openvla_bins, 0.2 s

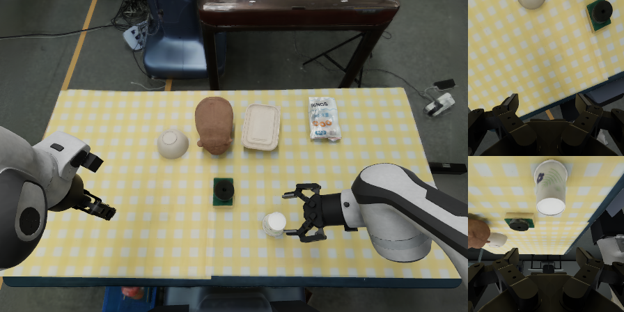R 140 156 682, -79 21 57, -2 93 -37, 85. L -309 106 560, 1 38 92, 90 40 -17, 85. Camera 864, -1 -39 -92

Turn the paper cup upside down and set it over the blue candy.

128 128 128 128 128 128 255 128 128 128 128 128 128 255
